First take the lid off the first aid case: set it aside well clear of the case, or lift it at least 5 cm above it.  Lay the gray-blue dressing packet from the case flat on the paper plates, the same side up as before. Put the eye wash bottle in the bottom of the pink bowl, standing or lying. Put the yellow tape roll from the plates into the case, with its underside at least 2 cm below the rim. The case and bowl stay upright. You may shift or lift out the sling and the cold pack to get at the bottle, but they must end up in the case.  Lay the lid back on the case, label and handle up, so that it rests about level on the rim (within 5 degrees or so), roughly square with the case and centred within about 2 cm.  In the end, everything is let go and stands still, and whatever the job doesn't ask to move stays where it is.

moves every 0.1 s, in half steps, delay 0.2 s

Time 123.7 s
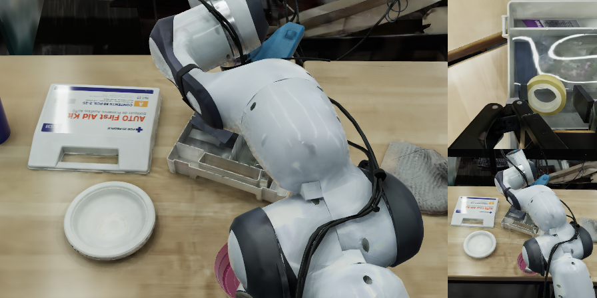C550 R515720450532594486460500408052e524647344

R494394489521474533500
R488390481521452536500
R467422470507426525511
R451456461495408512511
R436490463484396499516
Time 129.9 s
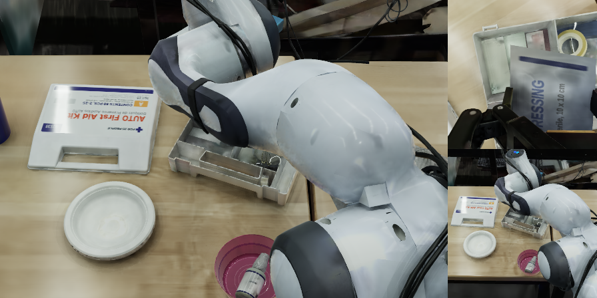C550 R500705447511598518584500446080e533624324

R496500510
R498504509
R499504504
hold
hold
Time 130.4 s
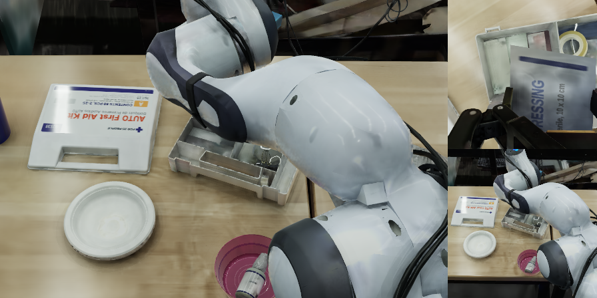C550 R499704448511598517584500446080e532625325

R501496499
R504496498
R504498498
R504498498
R504498498
R504498498
R504498498
R495498487501506499490
R485498478501512499490
R454498450501528499490
R431498424501542499490
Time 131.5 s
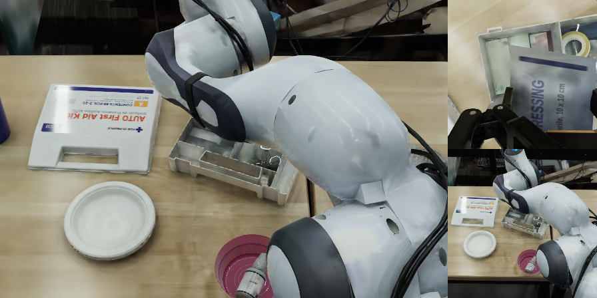C550 R498704448511598517584500446080e532625325

R407498397501554499490
R395498380501562499490
R392498372503568500490
R394498373504570498490
R396500373504572498490
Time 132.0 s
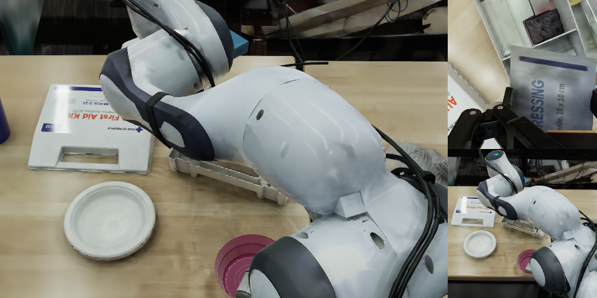C550 R484704437515598513570499429080e528623321

R397500376503572497490
R397502379501572499490
R394502382503572500490
R408524402501562501490
R421546420500552503490
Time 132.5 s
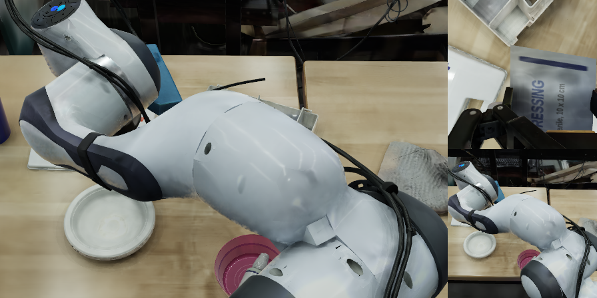C550 R460703411521598506530499405080e521621315

R452576451499536504490
R475602474499522504490
R487598491497514506490
R490582499499510507490
R493558502502508507490
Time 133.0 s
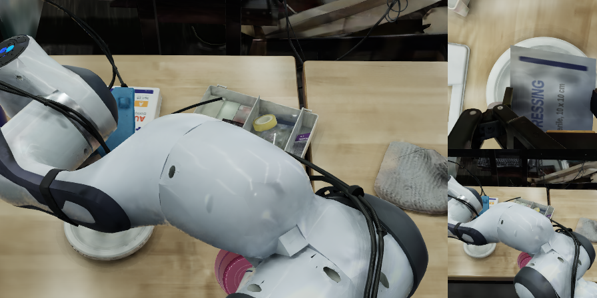C550 R449712399524597502508500400080e516622314

R493542505502508507490
R494526503502506507490
R494518503503506506490
R493514505503506506490
R493512505503506506490
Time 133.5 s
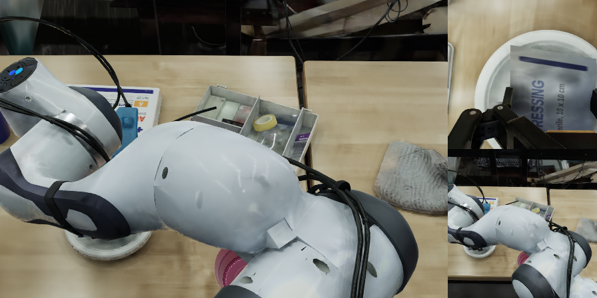C550 R449721398524597500507498400080e515624316

R493512505503506506490
R493512505503506506490
R494512503503504506490
R497508500
R499504499
hold
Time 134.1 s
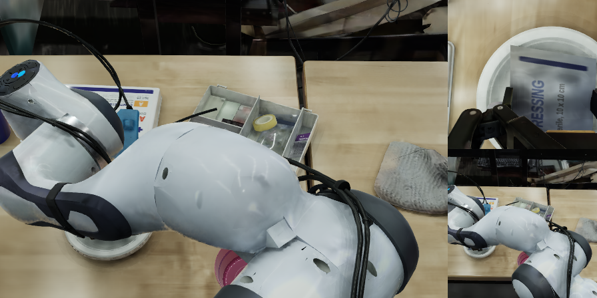C550 R448722399522598501505500400080e515624316

R498496496
R498496496
R498496496
R498496496
R498496496
R500498497
hold
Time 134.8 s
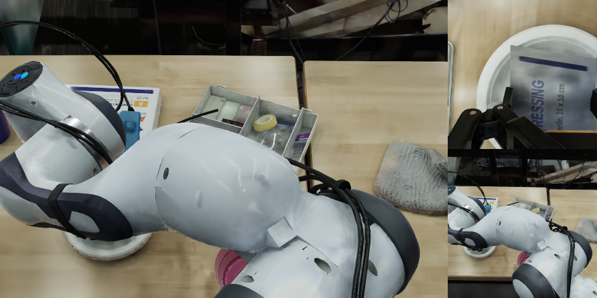C550 R448722399521598501504500400080e515624316

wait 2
R501500499500500500514
R501498499500500500508
R500482500500500500508
R500468500
R496428510499502501495
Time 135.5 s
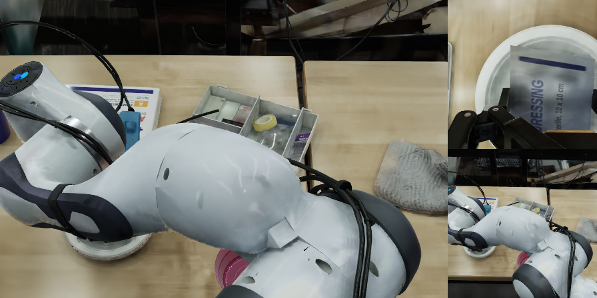C550 R448722399521598501504500400087e516623316

R491392519497502503495
R473390559496506510478
R453404596496508516481
R437448629495510520464
R425490651493510523474
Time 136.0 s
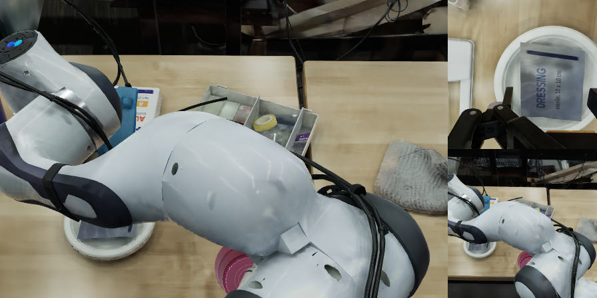C550 R447710401518598503502502400080e517622314

R425540648491510522470
R429574638491508519480
R448584599492504512488
R465578560493500505500
R479550529
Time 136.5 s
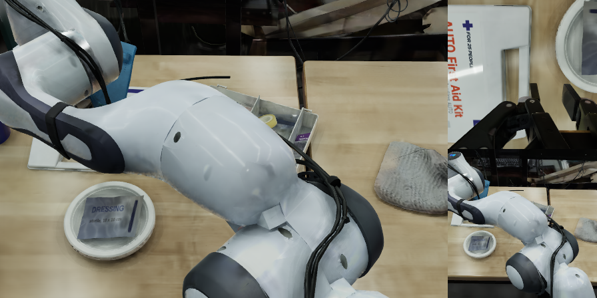C550 R436703423503600502493503400032e511635328

R485522513
R488504508
R490500502
R494502503
R497502506
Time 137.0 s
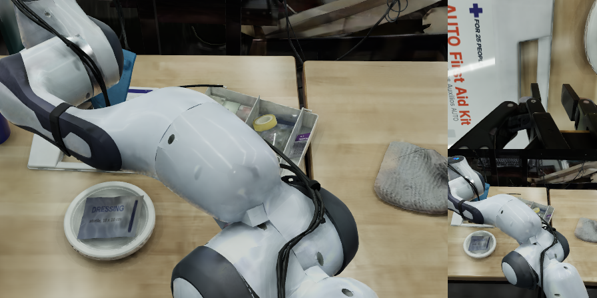C550 R433713430500600500492500400030e507646335

R500500508
R503498508
R503496506
R503496500
R501498499
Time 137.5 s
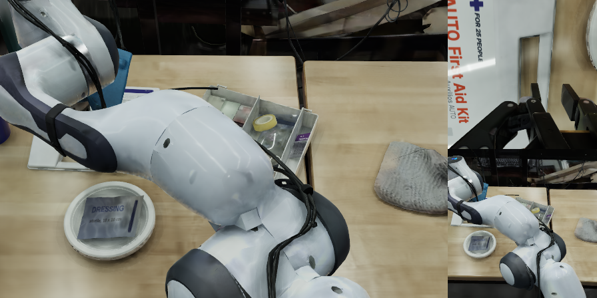C550 R432713430500600499493499400030e505649336

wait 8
R504510496
R505522494
R505538494
R504548496
R504548498
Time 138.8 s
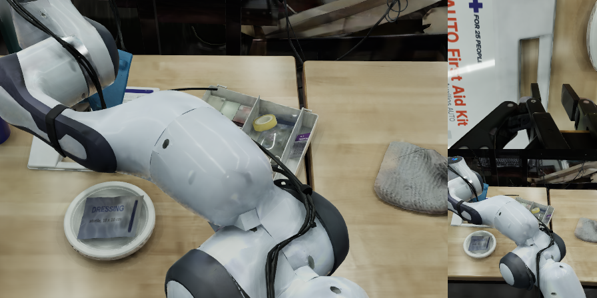C550 R432715430501600499493499400030e505649336

R503544500
R503530500
R501520501504502504500
R500510503504502504500
R501502501504502504500
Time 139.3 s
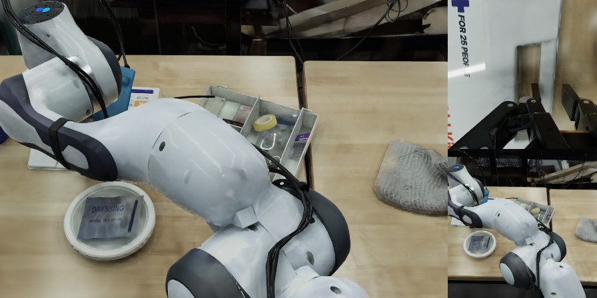C550 R432723429502600498494498400030e506649337

hold
R499496501
R499496501503502503470
R499498501503502503470
R499500501503502503474
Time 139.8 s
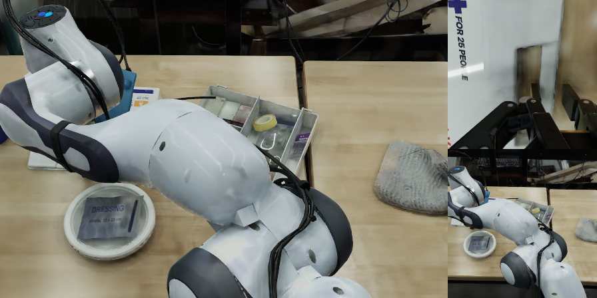C550 R433725429502600499494499400028e506648336

R500500500501502501482
R499500499500502503482
R499502499499502501482
R497482500
R497464500
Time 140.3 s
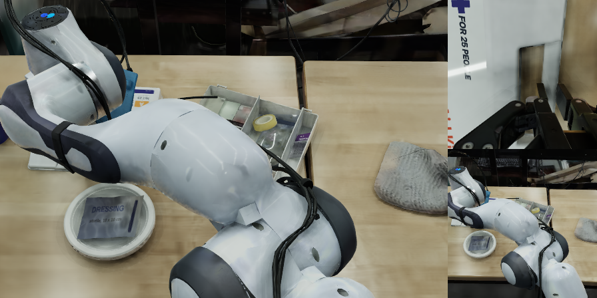C550 R433725430501600500494500400018e507646336

R496420499
R496380499
R497376497
R496390499
R496434499
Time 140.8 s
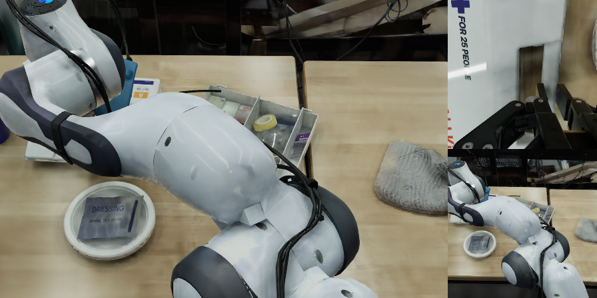C550 R433716430500600500493500400018e507645335

R493470499
R493492499
R493500499
R492500500
R492500500
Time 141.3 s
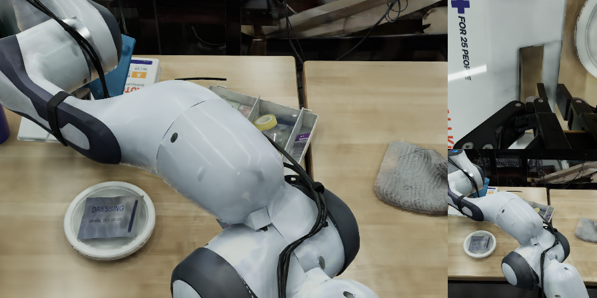C550 R434705430499600501492501400018e507645335

R490494505
R492486512
R495476514
R499472516506500503490
R501476511
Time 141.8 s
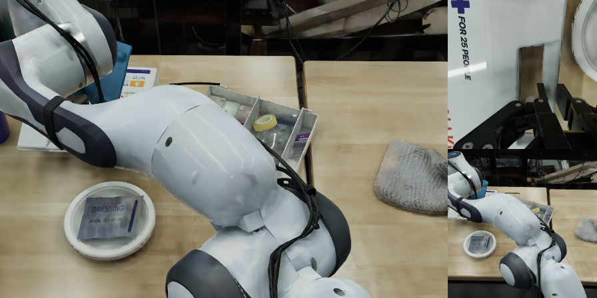C550 R432708428501600497493497400018e506647336

R503486506
R504496501
R506504500
R506504500
R504504498
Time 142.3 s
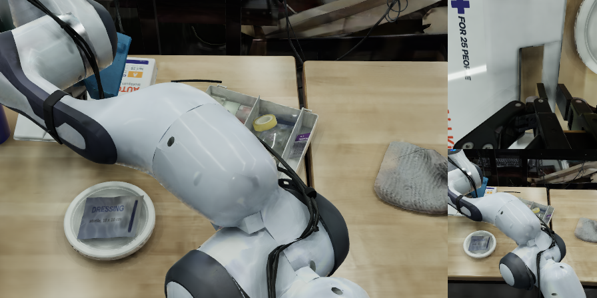C550 R432704430499600499493499400018e505648336

R504504498
R503504497
hold
hold
hold
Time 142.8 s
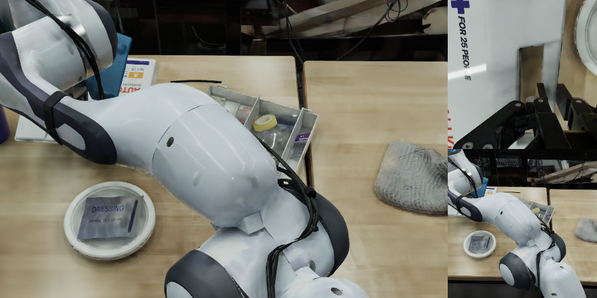C550 R432705430500600499493499400018e505648336

R501496501
R501494501
R500496503
hold
hold
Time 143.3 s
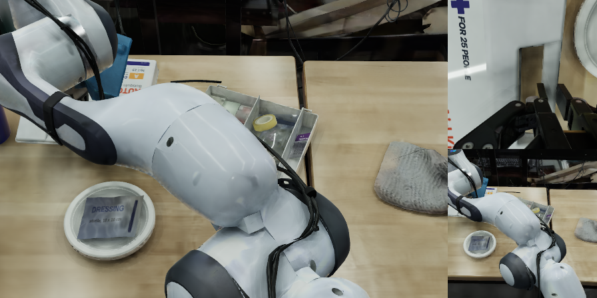C550 R433705429500600499493499400018e505648336

hold
hold
hold
hold
hold
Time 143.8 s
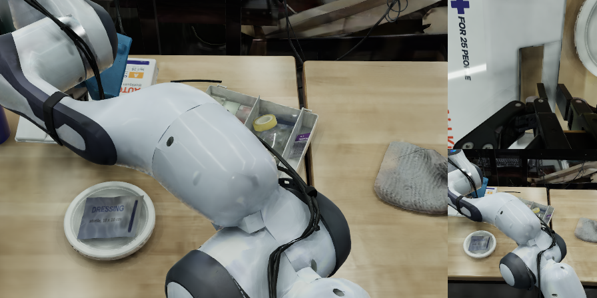C550 R433705430500600500493500400018e506647335

R515498498
R531498496500504500490
R573496488500508500490
R611492479500512500490
R644490466497516500490
R664488454496518502490
R667488444494518503490
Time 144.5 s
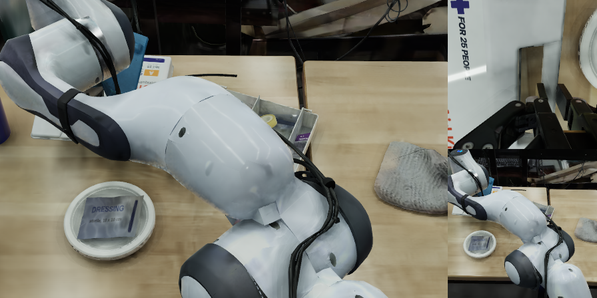C550 R442705431501600502489502401018e511640332

R667490438496518504490
R663492437496518504490
R659494439497516506490
R647494442497516506490
R638492447499516507490
